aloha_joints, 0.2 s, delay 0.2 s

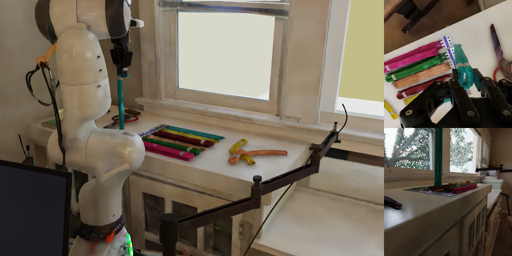R joints 1 -9 14 -103 2 93 53, 485 147 268, -2 -1 -100, 61 80 -2, 30. Camera -790 -459 513, 92 24 -32, 25 -97 1
[0.026, -0.164, 0.243, -1.800, 0.035, 1.630, 0.927, 0.34]

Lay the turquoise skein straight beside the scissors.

[0.105, -0.141, 0.298, -1.885, 0.034, 1.764, 0.698, 0.00]
